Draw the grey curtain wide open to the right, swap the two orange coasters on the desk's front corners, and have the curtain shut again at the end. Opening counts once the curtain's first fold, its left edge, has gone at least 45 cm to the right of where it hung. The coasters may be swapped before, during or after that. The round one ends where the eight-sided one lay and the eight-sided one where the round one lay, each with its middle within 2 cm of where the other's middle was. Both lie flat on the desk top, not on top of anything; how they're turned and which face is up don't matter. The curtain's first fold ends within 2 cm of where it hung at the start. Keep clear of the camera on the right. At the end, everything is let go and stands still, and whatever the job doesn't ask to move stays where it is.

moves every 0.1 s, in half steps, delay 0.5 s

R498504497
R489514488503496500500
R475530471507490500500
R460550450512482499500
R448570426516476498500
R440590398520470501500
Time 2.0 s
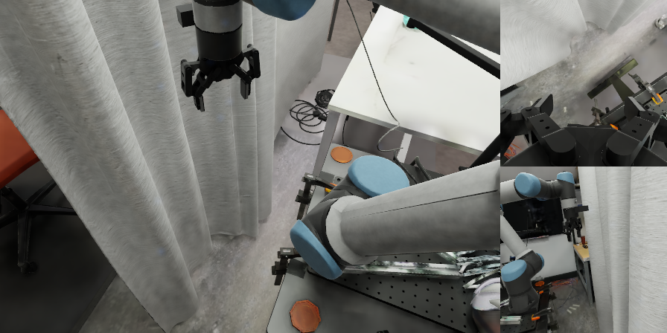C551 R484600372498600499590502544085

R436604371524464503500
R440616342526460506500
R450624318529456509500
R468626298528454515500
R490626284528454519500
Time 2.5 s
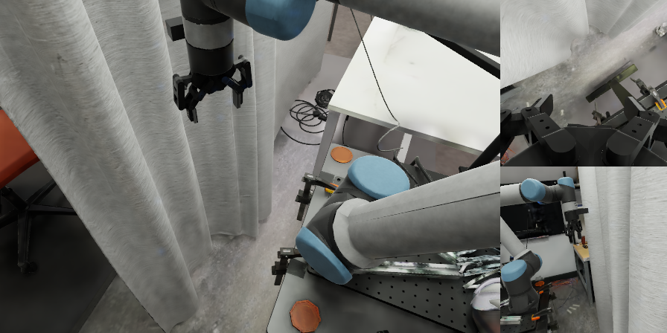C551 R479605367498600504587500550085

R513622278524454524500
R537616281521454527500
R559606292517456527500
R575594311512458528500
R584582334508462526500
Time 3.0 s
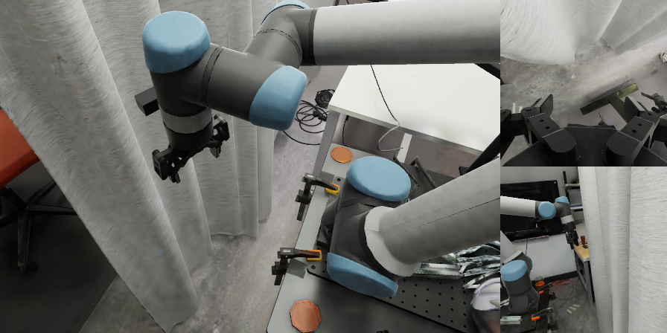C551 R470621344492598516575495567085

R586568361506468523500
R578554392504474519500
R562540425503482515500
R543526453501488509500
R527516476501494504500
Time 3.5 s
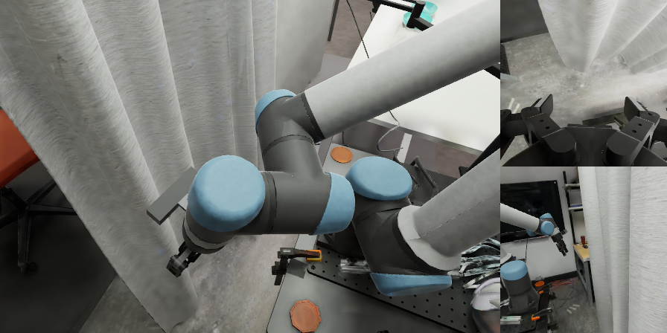C551 R474637312474594523558496582085

R516510489
R509508496
R507506500
R506506501
R506506501
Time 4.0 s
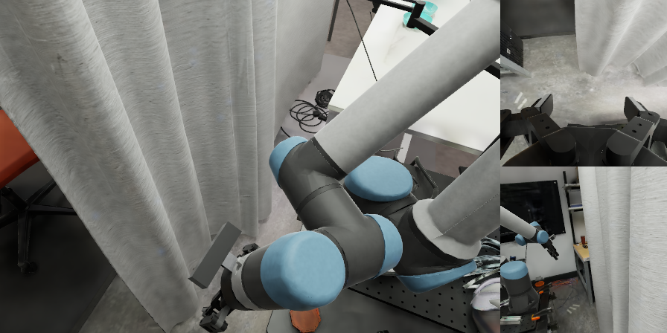C551 R484644296462590520547500588085

R503504500
hold
hold
hold
hold
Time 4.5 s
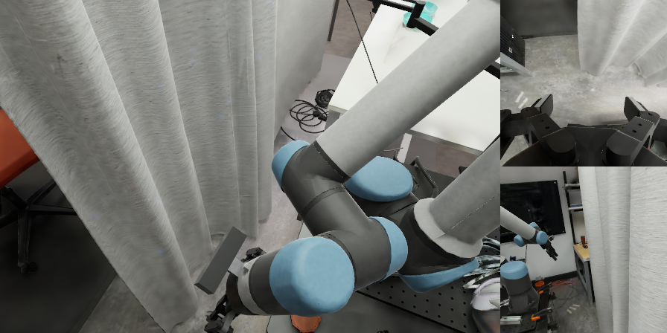C551 R485645295461590520546500589085

hold
R492498503501502502500
R473494507503512500500
R443492513508526501500
R405488521514542502500
R367488527521558505500
R333492534527570508500
R306500541532578514500
R287512545538582520500
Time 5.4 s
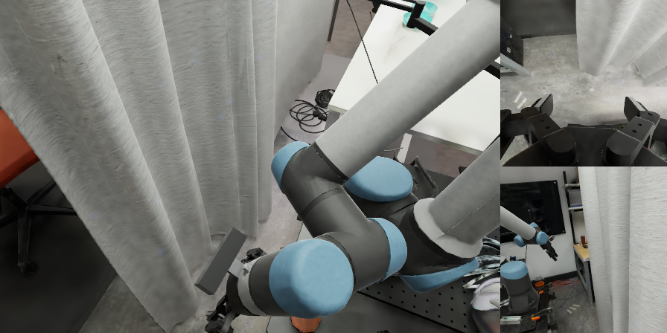C551 R485646296461590521547499588085

R276524547542582524500
R276538547543578531500
R284550544545570532500
R300558543543560533500
R324562538539550531500
